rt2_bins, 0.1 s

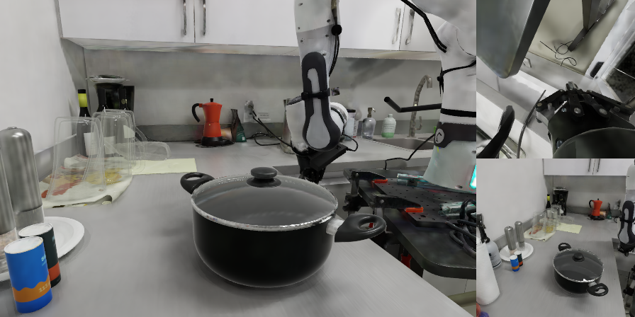R 278 -275 -57, -25 -24 -94, 74 58 -35, 0. Camera 427 687 282, 13 -96 -23, -99 -13 0

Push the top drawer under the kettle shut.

0 130 118 127 120 127 130 255
